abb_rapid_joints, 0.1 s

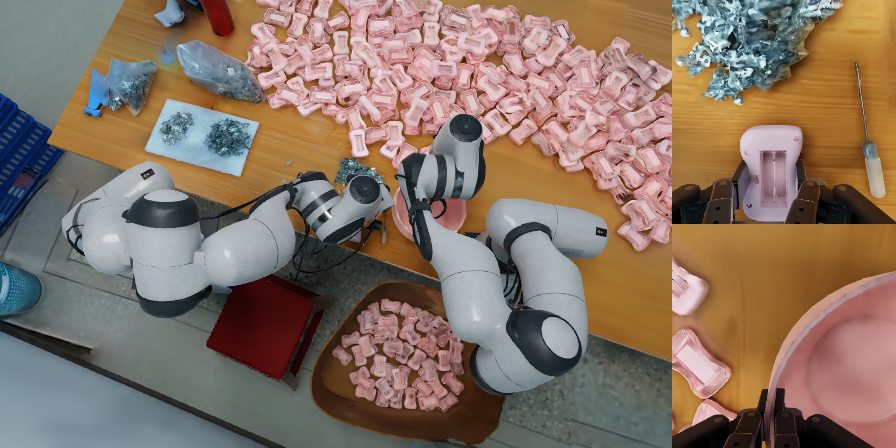R joints -8 -68 77 -172 74 114 96, 203 -274 90, 6 -2 -100, -99 11 -6, 9. L joints 41 -39 -126 -125 -49 138 -37, 57 -65 18, 0 1 -100, -25 -97 -1, 43. Camera -248 -21 1293, 24 1 -97, 5 -100 0
T_ROB_R: MoveAbsJ [-8.5,-67.7,76.9,-171.5,73.5,114.1,96.2], vmax, fine, tool0;
T_ROB_R: g_MoveTo 8.6;
T_ROB_L: MoveAbsJ [40.6,-39.0,-126.2,-124.7,-49.3,137.5,-37.0], vmax, fine, tool0;
T_ROB_L: g_MoveTo 42.6;

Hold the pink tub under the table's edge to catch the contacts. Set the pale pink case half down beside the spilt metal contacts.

T_ROB_R: MoveAbsJ [-6.3,-70.4,68.6,-171.0,65.6,110.2,98.4], vmax, fine, tool0;
T_ROB_R: g_MoveTo 0.1;
T_ROB_L: MoveAbsJ [33.2,-31.3,-117.2,-130.0,-42.6,136.4,-38.6], vmax, fine, tool0;
T_ROB_L: g_MoveTo 2.3;
